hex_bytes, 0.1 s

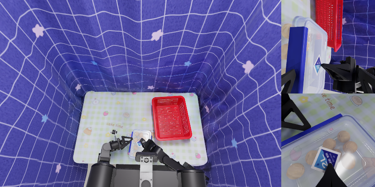R -14 1202 214, -57 68 46, 62 -1 78, 0. L -102 1172 231, 90 27 34, 27 -96 4, 100. Camera 1299, -2 89 46, 100 2 0

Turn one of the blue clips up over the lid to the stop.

800800800800800800FFF8067F77F38008067F9004
